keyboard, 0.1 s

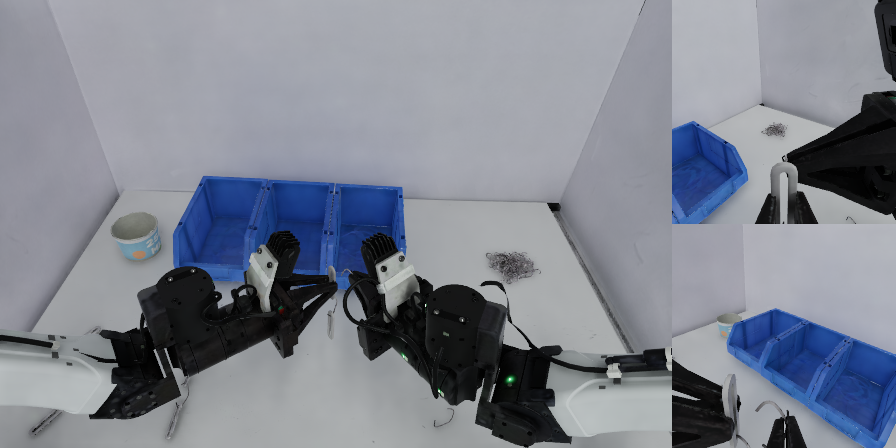R 36 446 404, -56 12 82, 82 -10 57, 3. L -8 442 394, 83 2 55, 55 0 -83, 12. Camera 706, 1 65 76, 100 -2 0

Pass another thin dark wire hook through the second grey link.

R> f2 x2 L> x3
